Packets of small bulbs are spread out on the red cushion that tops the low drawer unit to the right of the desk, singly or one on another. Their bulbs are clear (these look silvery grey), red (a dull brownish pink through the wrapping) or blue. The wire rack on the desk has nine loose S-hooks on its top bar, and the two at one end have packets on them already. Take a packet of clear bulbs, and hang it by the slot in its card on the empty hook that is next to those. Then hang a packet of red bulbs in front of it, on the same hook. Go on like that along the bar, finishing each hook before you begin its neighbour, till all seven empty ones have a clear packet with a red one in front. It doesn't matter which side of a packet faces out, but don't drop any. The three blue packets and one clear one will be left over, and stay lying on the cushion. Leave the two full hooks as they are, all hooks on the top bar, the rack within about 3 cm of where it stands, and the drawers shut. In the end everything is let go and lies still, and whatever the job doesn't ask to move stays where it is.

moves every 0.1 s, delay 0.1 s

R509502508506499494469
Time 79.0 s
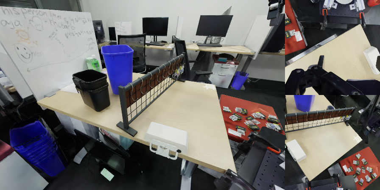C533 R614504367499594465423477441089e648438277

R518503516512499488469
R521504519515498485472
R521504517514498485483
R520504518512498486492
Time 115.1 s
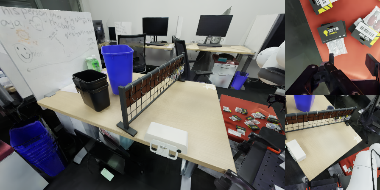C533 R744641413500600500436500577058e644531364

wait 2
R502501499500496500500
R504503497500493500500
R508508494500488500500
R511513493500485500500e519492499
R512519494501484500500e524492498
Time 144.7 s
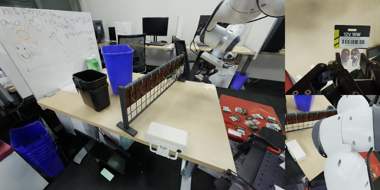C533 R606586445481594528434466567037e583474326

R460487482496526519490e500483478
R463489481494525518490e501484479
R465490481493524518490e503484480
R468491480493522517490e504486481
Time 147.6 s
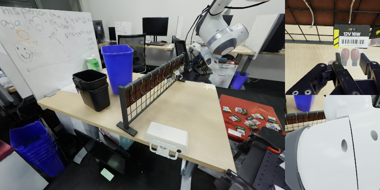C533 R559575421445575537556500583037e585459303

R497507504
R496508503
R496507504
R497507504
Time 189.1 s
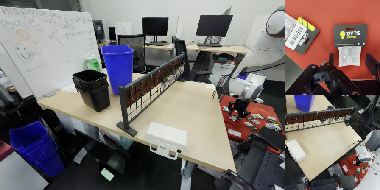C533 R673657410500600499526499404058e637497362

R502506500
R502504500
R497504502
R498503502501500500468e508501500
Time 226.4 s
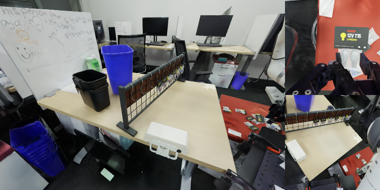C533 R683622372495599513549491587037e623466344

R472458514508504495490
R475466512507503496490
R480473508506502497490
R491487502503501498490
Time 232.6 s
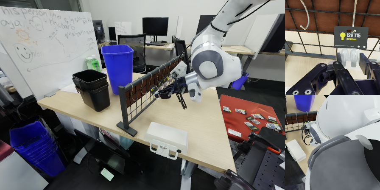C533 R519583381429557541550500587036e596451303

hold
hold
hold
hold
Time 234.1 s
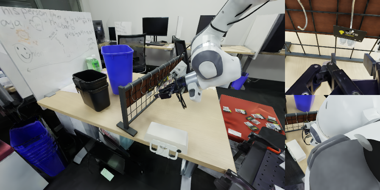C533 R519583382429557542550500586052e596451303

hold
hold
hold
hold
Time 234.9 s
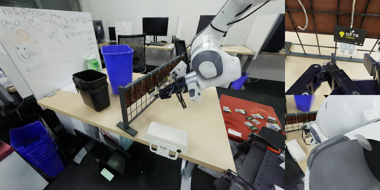C533 R519583381429557541550500586053e597450303

R526476485498502497505
R532471483497504494500
R537466483496505491500
R540465484495505491500
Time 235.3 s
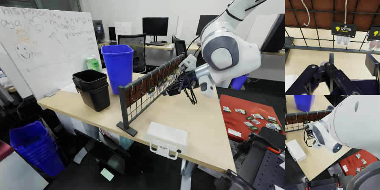C533 R530574376434563542554500584058e610444299

R544465489495506490500
R544465492496506491500
R544466496496506490500
R546467499497506491500
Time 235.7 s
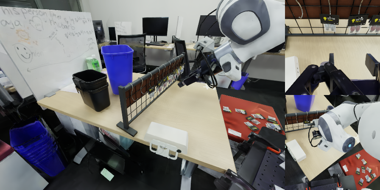C533 R545562372446573543561498580058e627439294

R546467503497506491500
R545467505497506491500
R538473507497505492500
R529478506498504494500e525504508
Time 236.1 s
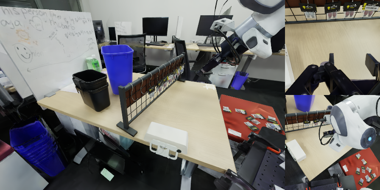C533 R567547373462582543568493573058e643438291

R514491503499501497500e515503508
R503497500
R499501498
hold
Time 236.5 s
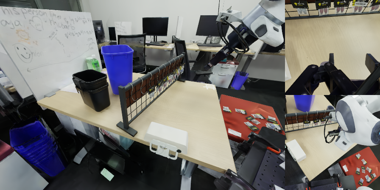C533 R572543374467584543569491572058e649439293

hold
hold
hold
R501501504500501500500e496499500
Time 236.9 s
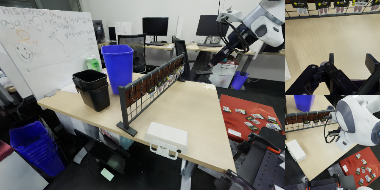C533 R572543374467584543569491572058e649439293

R504504514502503499500e490499501
R508507530504505499500e480498502
R513511544506507498500e471498505
R520515556507508498500e463499508
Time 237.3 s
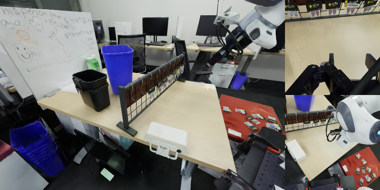C533 R574544379469583546572489569058e646439293

R527518564508509497500e458501512
R534522569508509497500e453505517
R542526572508508496500e450510524
R551530572507507495500e450516530
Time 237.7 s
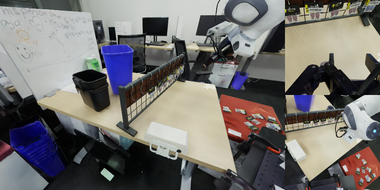C533 R586552404478579558579479558058e629439298

R558536567504506494500e451522535
R563544559501505494500e452530542
R574551553498504495500e459537550
R582555542496503496500e470543553
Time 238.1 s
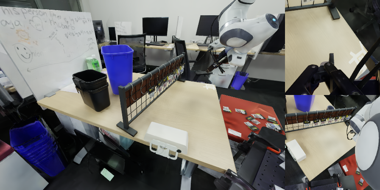C533 R615570433492577564582469548058e608450316

R583562526491503496500e479548554
R584569511488503496500e486554555
R586571496484503497500e495558552
R586570481482504499500e504558547
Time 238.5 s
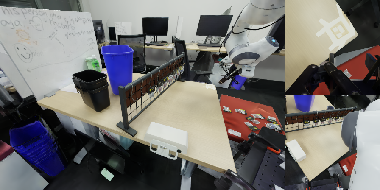C533 R652598440499585552583471548058e602470338

R581568467481505500500e511557541
R574564456480506500500e516556535
R567558449480507501500e518553529
R557548448481507502500e519547522
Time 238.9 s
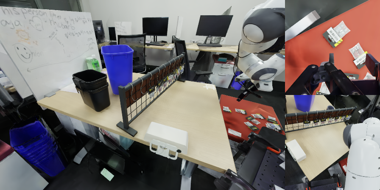C533 R685627422502597526587486547058e607494355

R547538450483506502500e518540516
R537529455486505501500e515532511
R524519468490504500500e510523506
R512509483494502500500e504513503
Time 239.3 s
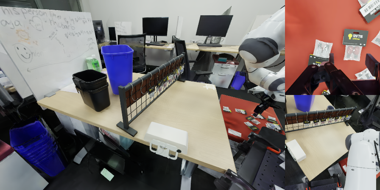C533 R704643400500600503591499541058e615509361

R504501496e501504501
R500497503
R500497503
R499498503
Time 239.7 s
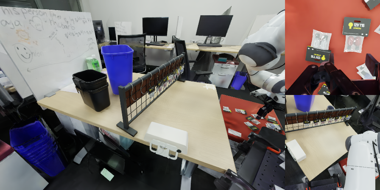C533 R706645397500600500592500540058e616512362

R500497503
R500497503
R500498501
hold
hold
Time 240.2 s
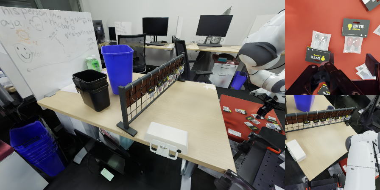C533 R706645398500600500592500540058e616512362

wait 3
R502504503500502500500
R505509507500504500500
R507519510500504500500
R508524509500504500500
R507520506500503500500
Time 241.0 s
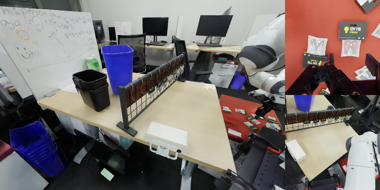C533 R707649400500600499594500535058e618515363

R503514505
R501512503
R500513501e509503502
R501511500e510500502
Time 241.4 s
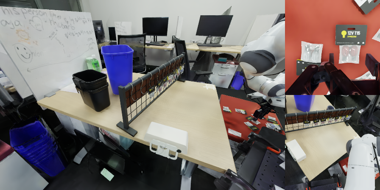C533 R708654401500600499594500534058e621520363

R501507502
R501505502
R500508501
R500508500
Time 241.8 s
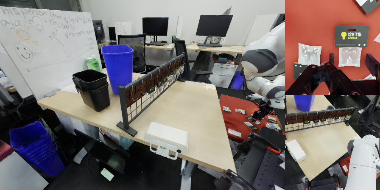C533 R708657401500600499594500533058e623520364

R501507501
R501506502e509497501
R501505501501500500467e510496502
R501503501501500500467
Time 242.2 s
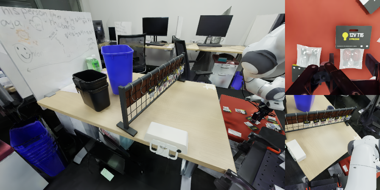C533 R708659401500600499594500534058e624521364

R501499501501500500471
R499500500500500500481
R499501500500500500489
R500501500500500500489
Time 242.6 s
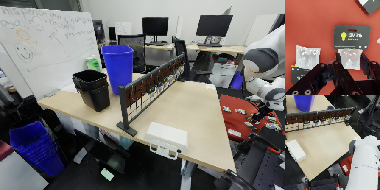C533 R709659401500600500594500534037e625519364

R500501500500500500489
hold
R499492500
R498483499
R492469498502500501490
R486461496504501501490
R479456493507501500490
R474454491508501500490
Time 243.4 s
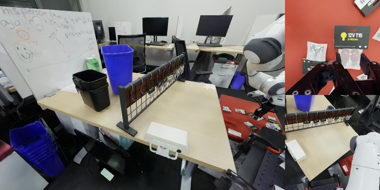C533 R705648401500600504595499532037e621509362

R467455489508501500490
R467456489508502500490
R465460489509502500490
R464461488509501500490
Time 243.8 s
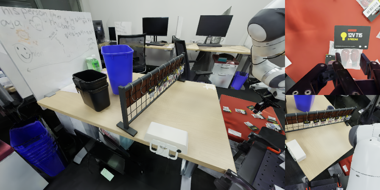C533 R693630398500599516595495530037e611489355

R463462488509501500490
R462462488509502500490
R461463488509502501490
R460464487508501501490
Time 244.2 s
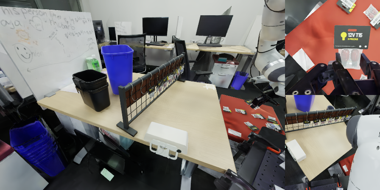C533 R677615394500596528596492526037e605471341

R467470489507501500490
R473476491506501500490
R487488495503501500490
R497496498
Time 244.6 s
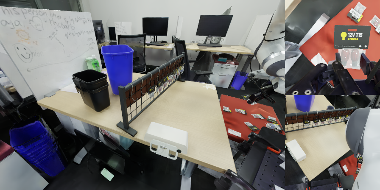C533 R664604390501593537597490524037e604458327

R503500501
hold
hold
hold
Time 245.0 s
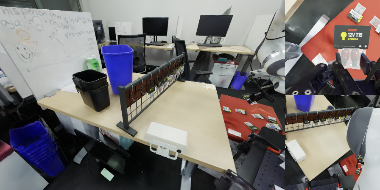C533 R664603390501593537597490524037e604457325

hold
R483500507501496501490e498499497
R435497523505487504490e496493486
R370490534509476507490e494486471
R315478525511469510490e495480458
R383484507506482506490e498488473
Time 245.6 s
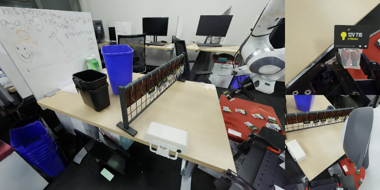C533 R626601400482589543588495548037e603454319

R378475489507481508490e503488474
R344460467510471513490e512484469
R368462467507480510490e510485471
R395466447503485504490e506490473
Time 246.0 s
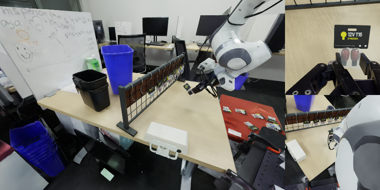C533 R564588393454579541566499575037e604448306

R408466452505481510490e509493483
R411460447504484510490e514490481
R468483471501495501490e507495490
R503501505
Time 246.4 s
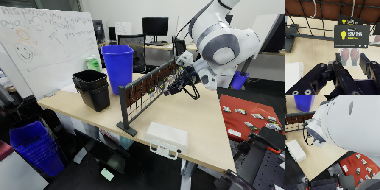C533 R529575373440573533548500588037e606444297

R507502509
R500498498
R498498496
R501498500
